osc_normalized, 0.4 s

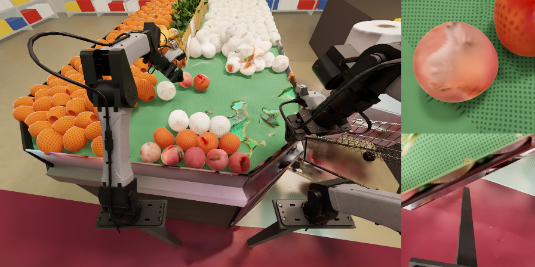R 169 -242 135, 19 4 -98, 19 -98 -1, 94. L 575 178 102, 49 -36 -79, -75 -64 -17, 92. Camera -121 36 511, 63 4 -78, 1 -100 -4

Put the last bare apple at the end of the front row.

[0.000, 0.000, 0.000, 0.000, 0.000, 0.000, -1.00, 0.001, 0.000, -0.003, -0.004, -0.004, 0.000, -0.97]
